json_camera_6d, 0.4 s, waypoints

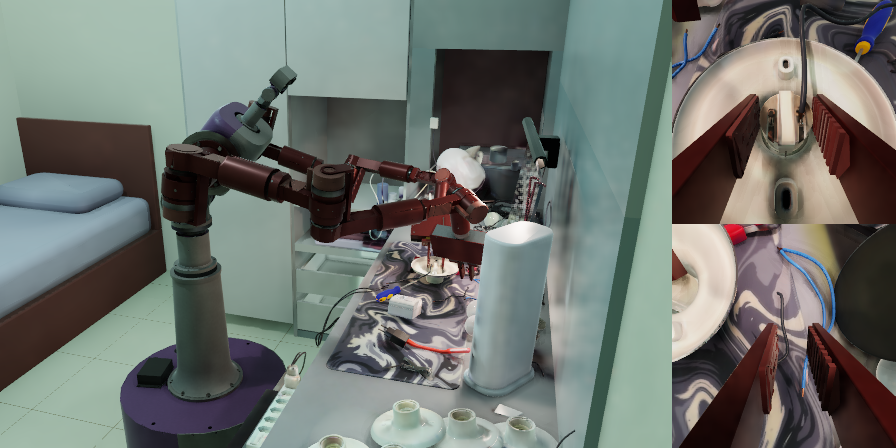R 361 138 1611, 24 71 66, 86 16 -48, 18. L 292 116 1718, -15 90 -41, -98 -7 20, 33. Base. Camera 754, 0 -94 -34
{"right": {"position": [0.361, 0.138, 1.611], "rotation": [0.445, -0.686, 0.576, 0.864, 0.159, -0.478], "gripper": 0.018}, "left": {"position": [0.292, 0.116, 1.718], "rotation": [-0.145, -0.432, -0.890, -0.978, -0.073, 0.195], "gripper": 0.033}, "base": [0.000, 0.000, 0.000]}

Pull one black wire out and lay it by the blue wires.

{"right": {"position": [0.356, 0.122, 1.619], "rotation": [0.371, -0.710, 0.599, 0.881, 0.064, -0.468], "gripper": 0.018}, "left": {"position": [0.294, 0.115, 1.722], "rotation": [-0.144, -0.429, -0.892, -0.979, -0.073, 0.193], "gripper": 0.000}, "base": [0.000, 0.000, 0.001]}
